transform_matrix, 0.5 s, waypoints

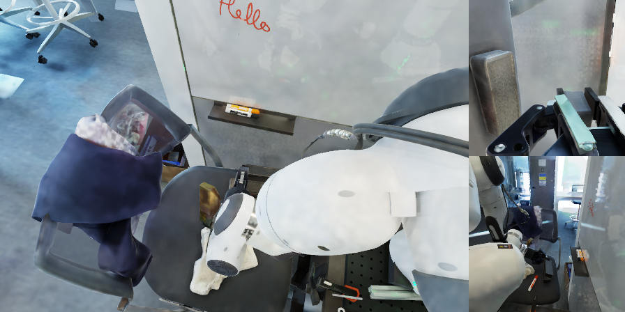R 503 -100 106, 12 -89 -44, 5 -44 90, 30. Camera 415 260 843, 16 -48 -86, -95 -32 0
matrix: 0.992 0.046 0.116 0.503 0.125 -0.441 -0.889 -0.100 0.011 0.896 -0.444 0.106; gripper: 0.030

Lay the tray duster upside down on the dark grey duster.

matrix: 0.995 0.071 0.076 0.505 0.100 -0.456 -0.884 -0.099 -0.028 0.887 -0.461 0.097; gripper: 0.000
